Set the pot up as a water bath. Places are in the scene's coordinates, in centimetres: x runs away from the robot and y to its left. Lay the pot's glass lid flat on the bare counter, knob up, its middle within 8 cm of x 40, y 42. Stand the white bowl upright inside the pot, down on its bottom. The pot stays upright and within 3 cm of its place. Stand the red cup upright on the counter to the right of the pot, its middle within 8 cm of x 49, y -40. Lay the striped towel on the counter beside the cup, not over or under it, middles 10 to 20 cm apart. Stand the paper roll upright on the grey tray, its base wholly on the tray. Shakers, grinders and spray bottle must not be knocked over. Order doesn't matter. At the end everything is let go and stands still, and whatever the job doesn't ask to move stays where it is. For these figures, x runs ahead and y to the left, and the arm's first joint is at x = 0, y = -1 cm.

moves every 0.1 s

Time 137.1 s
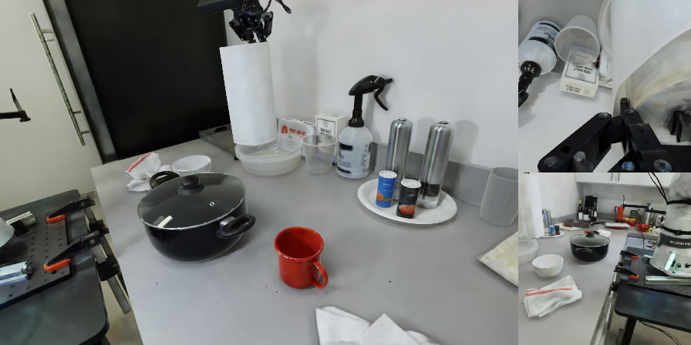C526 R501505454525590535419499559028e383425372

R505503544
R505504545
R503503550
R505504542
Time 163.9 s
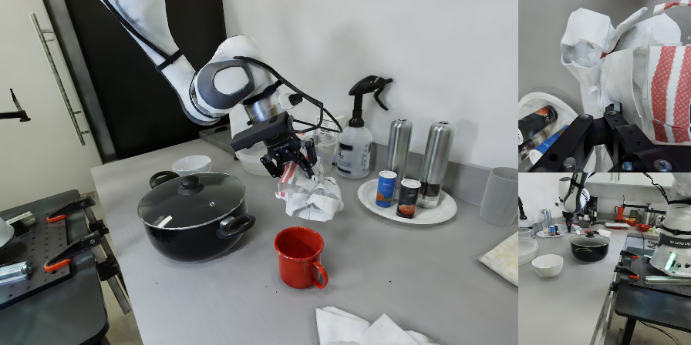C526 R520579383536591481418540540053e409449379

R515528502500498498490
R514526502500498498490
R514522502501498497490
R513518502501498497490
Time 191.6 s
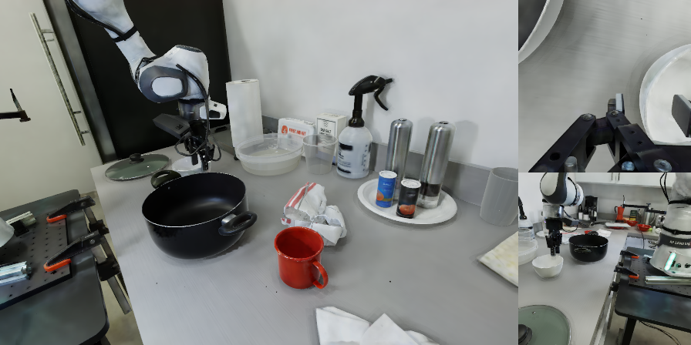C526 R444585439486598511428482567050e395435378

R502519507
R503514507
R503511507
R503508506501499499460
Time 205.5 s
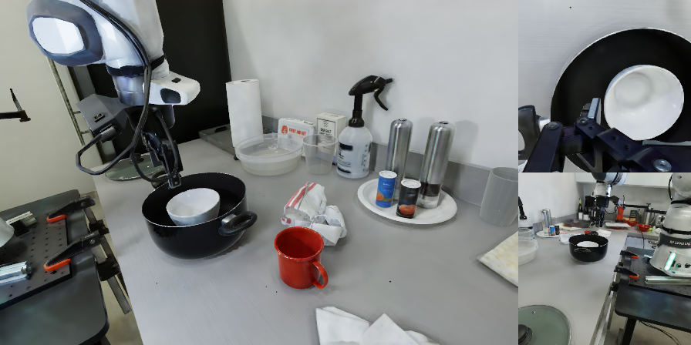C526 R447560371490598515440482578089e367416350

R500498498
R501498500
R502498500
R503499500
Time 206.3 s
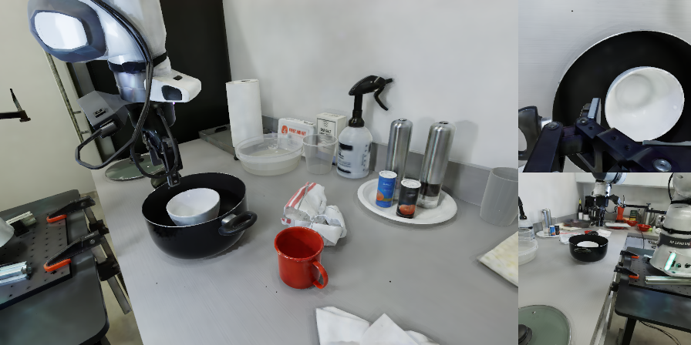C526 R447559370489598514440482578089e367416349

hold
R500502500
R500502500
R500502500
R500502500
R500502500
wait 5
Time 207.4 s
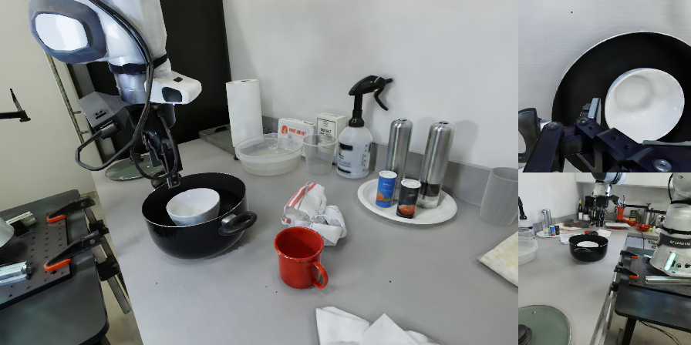C526 R446560370489598514440482578089e367416350

hold
hold
hold
hold
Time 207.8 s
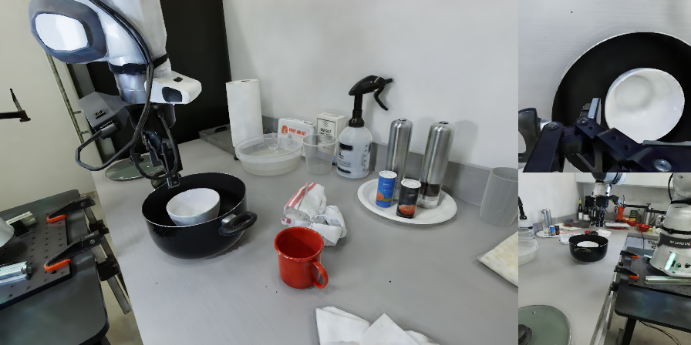C526 R446560370489598514440482578089e367416350

done
